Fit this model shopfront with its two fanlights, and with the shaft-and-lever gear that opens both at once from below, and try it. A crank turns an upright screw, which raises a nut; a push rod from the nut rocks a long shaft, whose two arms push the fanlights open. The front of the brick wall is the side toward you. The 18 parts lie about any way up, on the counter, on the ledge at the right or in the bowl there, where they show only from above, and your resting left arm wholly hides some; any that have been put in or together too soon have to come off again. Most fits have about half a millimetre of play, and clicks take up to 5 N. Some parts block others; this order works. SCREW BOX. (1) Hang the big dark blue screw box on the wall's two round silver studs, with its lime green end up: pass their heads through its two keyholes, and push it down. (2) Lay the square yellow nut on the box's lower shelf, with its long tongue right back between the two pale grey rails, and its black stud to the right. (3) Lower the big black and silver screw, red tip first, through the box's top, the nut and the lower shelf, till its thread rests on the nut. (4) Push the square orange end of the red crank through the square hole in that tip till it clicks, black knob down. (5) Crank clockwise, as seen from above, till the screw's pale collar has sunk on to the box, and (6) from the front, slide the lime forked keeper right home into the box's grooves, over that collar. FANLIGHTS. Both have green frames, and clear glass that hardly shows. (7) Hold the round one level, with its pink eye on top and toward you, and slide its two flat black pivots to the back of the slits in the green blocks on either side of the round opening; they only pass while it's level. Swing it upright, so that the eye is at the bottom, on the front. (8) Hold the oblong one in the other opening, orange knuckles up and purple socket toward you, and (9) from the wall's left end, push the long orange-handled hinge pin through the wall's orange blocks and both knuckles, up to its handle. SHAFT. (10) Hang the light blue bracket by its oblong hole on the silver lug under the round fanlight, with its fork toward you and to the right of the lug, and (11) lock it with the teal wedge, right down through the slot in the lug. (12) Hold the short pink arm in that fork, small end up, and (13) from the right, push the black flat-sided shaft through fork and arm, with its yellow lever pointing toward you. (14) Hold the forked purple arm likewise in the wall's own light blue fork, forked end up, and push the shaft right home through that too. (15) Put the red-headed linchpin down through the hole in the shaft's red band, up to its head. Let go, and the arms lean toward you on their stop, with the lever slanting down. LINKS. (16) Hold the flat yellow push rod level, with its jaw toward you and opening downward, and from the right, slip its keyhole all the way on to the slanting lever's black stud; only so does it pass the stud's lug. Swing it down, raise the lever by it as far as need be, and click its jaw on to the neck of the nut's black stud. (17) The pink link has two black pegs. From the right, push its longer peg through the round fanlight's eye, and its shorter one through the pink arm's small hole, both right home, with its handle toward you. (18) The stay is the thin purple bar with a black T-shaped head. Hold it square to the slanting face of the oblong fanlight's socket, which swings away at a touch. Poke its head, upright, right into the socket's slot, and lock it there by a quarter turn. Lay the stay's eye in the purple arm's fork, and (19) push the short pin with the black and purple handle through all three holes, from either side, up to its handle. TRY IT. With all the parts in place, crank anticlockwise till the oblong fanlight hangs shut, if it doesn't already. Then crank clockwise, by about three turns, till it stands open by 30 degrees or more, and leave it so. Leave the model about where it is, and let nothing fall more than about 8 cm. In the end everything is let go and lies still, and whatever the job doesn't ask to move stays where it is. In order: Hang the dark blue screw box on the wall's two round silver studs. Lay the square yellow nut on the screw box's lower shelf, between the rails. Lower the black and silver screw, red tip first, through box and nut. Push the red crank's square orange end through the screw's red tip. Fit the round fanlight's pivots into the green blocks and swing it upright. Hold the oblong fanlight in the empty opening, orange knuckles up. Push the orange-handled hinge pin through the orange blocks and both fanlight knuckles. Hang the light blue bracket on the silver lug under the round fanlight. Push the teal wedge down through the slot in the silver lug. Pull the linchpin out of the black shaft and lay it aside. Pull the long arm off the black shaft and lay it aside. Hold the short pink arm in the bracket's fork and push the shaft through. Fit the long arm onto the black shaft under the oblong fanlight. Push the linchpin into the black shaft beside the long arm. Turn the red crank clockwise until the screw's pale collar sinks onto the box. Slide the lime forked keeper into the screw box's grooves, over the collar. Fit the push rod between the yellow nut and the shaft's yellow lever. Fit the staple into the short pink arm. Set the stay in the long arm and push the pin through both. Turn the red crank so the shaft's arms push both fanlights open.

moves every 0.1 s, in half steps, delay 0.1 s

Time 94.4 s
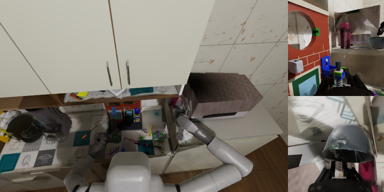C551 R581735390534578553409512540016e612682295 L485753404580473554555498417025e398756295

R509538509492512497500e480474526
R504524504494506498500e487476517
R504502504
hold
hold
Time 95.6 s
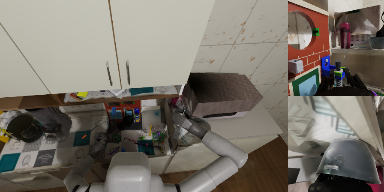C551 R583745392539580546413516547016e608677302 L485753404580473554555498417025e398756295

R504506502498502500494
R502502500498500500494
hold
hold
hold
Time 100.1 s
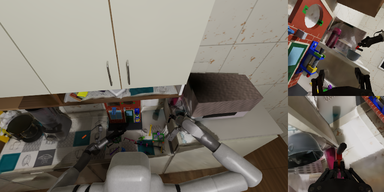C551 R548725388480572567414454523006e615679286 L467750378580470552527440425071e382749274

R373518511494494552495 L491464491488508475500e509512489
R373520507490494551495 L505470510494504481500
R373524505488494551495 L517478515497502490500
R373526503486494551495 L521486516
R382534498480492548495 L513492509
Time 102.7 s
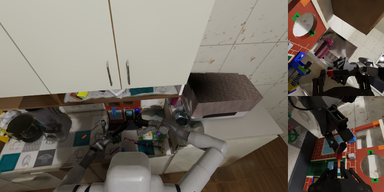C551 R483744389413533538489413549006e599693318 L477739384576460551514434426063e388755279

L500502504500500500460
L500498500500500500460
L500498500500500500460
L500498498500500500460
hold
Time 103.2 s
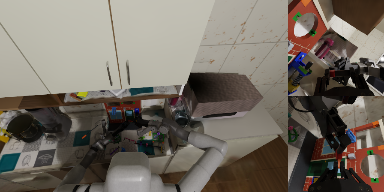C551 R483744389413533538489413549006e599693318 L477739385576460551515434427047e389755280

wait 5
R502500500500500498514
R504500500500500498512
R504498498500500500508
R502496498 L498504504
R507494493 L498504504
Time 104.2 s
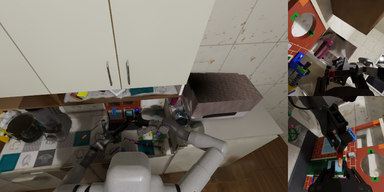C551 R483744389414533538488414549016e600693317 L477738384576460550514434426047e389755279

R513492491 L498504504
R523490486 L498502504
R530486482
R532484483
R532484483
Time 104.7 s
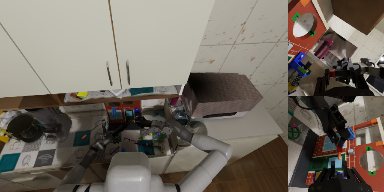C551 R490742386414533538488414549016e604692313 L477738384576460551514434426047e389755280

R517490487
R504496494
R498498496
R498498496
R498498498
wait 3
R500502496505496490500 L504506500505494506490
R502506494509492483500 L506510501513488515490
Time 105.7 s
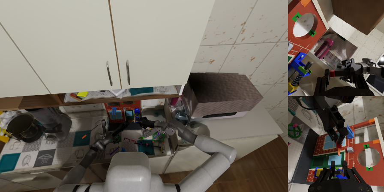C551 R492741385414535537485413548016e606690310 L477739385576461552518435426047e389755279

R508510497519486469500 L512516497520480524490
R514518497523480460500 L514520497526474530490
R524518506524482456500 L517524493527474534490
R531524513526484452500 L514526495527474536490
R538528521526484452500 L514526495529474537490
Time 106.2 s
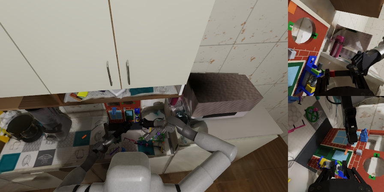C551 R498747384426558534447419525016e604685311 L479745386573470562551464422047e388755277

R542532526524486452500 L516526495529474539490
R550536530524488452500 L516530495527476538490
R553536535522488450500 L518528496527478538490
R561540539522490450500 L518532498527478540490
R563540541524490452500e481492516 L518532496527480540490
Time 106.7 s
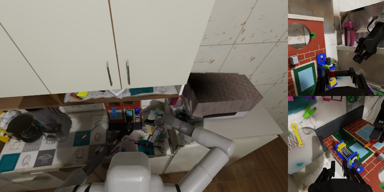C551 R511757392454578542414449501016e599678315 L482753387566479572574510434047e389756275

R561540535520492458500e485498517 L518536496527480540490
R552538530515492463500 L518538496525480540490e523518490
R538530523510494473500 L520544496523480542490
R527520516508498481500 L518546498522478544490
R515510509505500490500 L520548498522480544490
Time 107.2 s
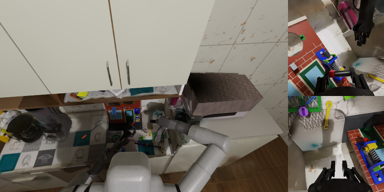C551 R523765399475583551403476491016e595677318 L485761387559485579573551455047e394759274

R504504502 L524548496520480544490
L524550498518480546490
L526548498518482546490
L526548500518480548490
L526548500516480548490
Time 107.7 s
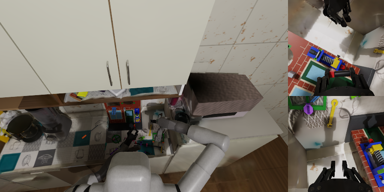C551 R525766400477583552403479490016e595677318 L490775388545493589544588484047e402764277

Re506510499 L528542504512480547490
Re506510499 L525538508512478547490
L525528510509482541490
L521524512505484537490
L515510517504488524490
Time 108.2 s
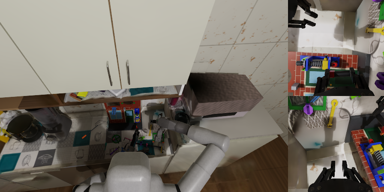C551 R525766400477583552403479491016e595678318 L494784390530499595510600498047e411767282

L512506519501494514490
L506502525501498508490
L504500528
L502500518
L501498506
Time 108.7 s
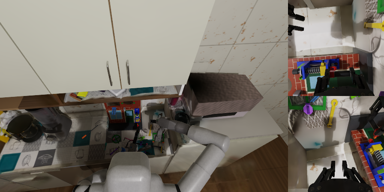C551 R525766400477583552403479491016e595678318 L495785396526500597500600500047e414767287

hold
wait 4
L500498496494508499490
L499496492490514501490
L495492484494526501490
L502492474496538500490
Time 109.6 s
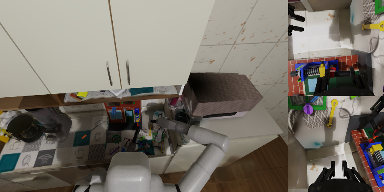C551 R525766400477583552403479491016e595678318 L496785395534505594500600495047e410765288

L486502479504532498490
L475504486512526495490
L478512502508514497490
L480512518504504500490
L492502525
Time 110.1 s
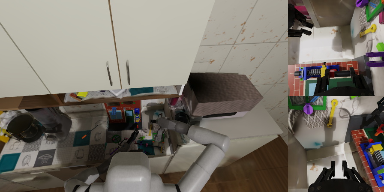C551 R525766400477583552403479491016e595678318 L493785392555499583502600500047e399760288

L495500530
L498498518
L497498508
hold
hold
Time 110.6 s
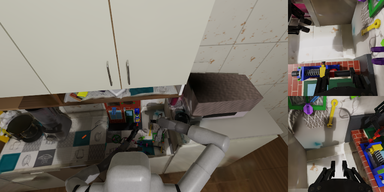C551 R525766400477583552403479491016e595678318 L493785396555499583502600500047e400760290

L496502504
L493500507
L496500506
hold
hold
hold
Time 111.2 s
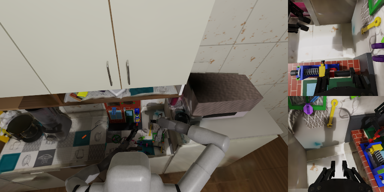C551 R525766400477583552403479491016e595678318 L492785397555499584502600500047e400760290

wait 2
L500500502
L499500506
L501498506
L503498506
L501500506
L501500508
L501500508
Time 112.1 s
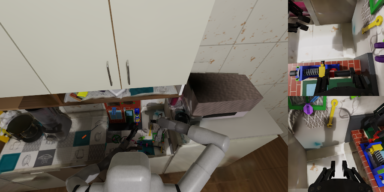C551 R525766400477583552403479491016e595678318 L492785398555499583502600500047e400760291

L501500506
L500500504
L498500504
L498500504
hold
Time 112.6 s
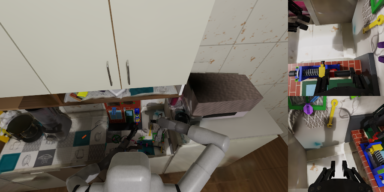C551 R525766400477583552403479491016e595678318 L493785399555499583502600500047e401760292

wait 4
L499498508
L499498514500498500490
L499498516
L499498516502496500490
L497496514
L495496510
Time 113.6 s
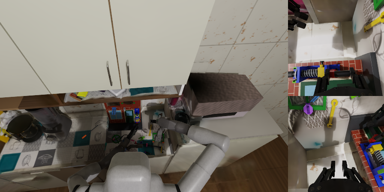C551 R525766400477583552403479491016e595678318 L493785402554499584502600501047e402760293

L496496506
L496496504
L496496504
L496496504
L496496504
L496496504
L496496504
L496496504
L496496504
L496496504
L496496504
L498496504
L498496504
L498496504
L498496504
L498498502
L500500500
L500500500500500500514
L500500500500500500510
